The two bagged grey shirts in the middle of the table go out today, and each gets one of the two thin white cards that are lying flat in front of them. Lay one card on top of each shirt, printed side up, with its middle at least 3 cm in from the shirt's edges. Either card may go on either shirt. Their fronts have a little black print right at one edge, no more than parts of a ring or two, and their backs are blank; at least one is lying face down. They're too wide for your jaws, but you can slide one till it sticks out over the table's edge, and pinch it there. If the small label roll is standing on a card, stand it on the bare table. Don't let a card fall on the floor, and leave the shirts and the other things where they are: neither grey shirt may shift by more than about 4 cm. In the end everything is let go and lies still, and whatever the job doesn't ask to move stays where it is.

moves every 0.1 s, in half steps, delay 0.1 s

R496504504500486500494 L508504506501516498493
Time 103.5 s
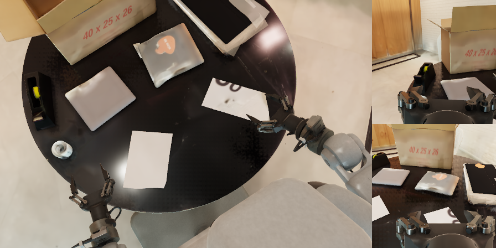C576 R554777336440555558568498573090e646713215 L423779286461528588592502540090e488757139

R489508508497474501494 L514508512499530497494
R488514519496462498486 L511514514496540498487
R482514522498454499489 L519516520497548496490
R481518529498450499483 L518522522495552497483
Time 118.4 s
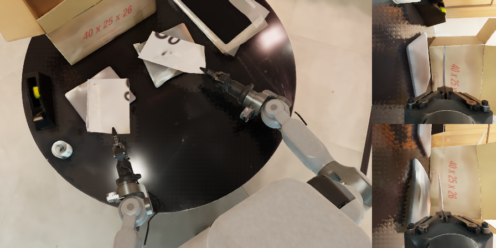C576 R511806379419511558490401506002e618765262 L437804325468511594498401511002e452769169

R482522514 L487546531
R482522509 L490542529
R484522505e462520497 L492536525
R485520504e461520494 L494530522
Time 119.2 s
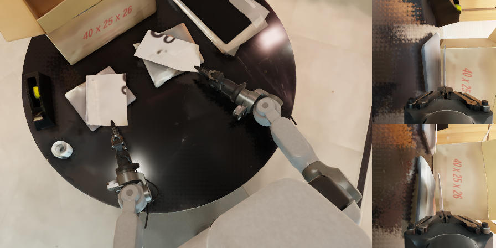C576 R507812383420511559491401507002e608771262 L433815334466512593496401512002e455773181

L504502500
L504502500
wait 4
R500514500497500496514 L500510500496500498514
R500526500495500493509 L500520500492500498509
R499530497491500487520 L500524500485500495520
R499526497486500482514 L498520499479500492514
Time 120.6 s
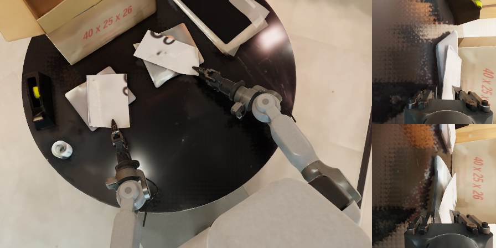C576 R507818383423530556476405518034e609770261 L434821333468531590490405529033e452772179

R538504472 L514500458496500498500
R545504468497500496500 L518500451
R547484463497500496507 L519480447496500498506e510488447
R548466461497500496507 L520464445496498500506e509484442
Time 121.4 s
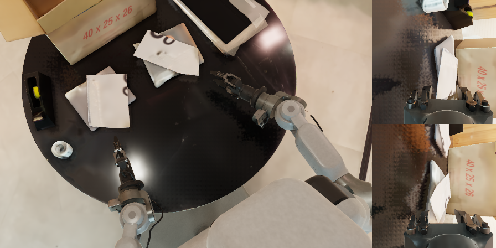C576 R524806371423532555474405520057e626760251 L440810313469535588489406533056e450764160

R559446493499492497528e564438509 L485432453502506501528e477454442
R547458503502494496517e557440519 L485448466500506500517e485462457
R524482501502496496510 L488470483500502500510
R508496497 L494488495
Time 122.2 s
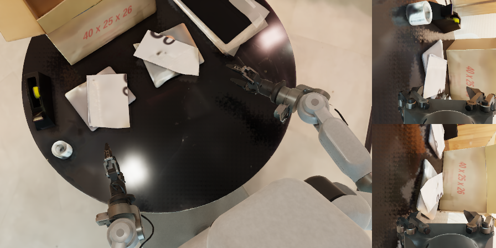C576 R535795371421533552473406518089e637749251 L437798304473534590490406533089e445756149

hold
hold
hold
hold
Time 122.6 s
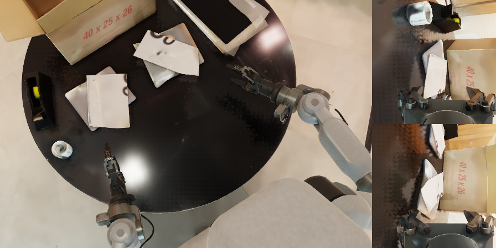C576 R535795371421533552472406518089e637748251 L437798304472534590490406533089e445756149

hold
hold
hold
hold
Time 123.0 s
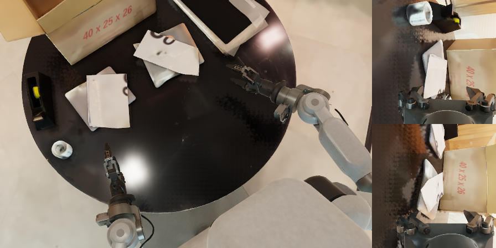C576 R535795371421533552472406518089e637748251 L437798304472534590490406533089e445756149

hold
hold
hold
hold
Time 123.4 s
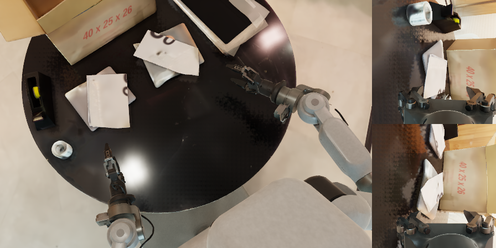C576 R535795371421533552472406518089e637748251 L437798304472534590490406533089e445756149

done
